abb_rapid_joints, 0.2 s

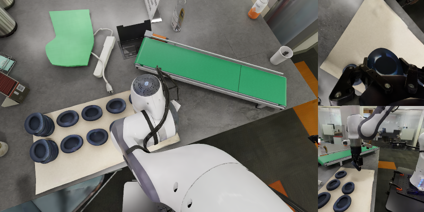R joints 23 7 -1 -135 0 141 -37, 460 192 105, -3 -2 -100, -85 52 2, 78. Camera 291 202 818, 32 -9 -94, -1 -100 9
MoveAbsJ [23.5,6.8,-0.8,-135.5,0.1,140.6,-36.8], vmax, fine, tool0;
g_MoveTo 78.5;

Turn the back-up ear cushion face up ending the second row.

MoveAbsJ [21.2,2.3,0.8,-142.8,14.2,150.9,-60.6], vmax, fine, tool0;
g_MoveTo 39.1;
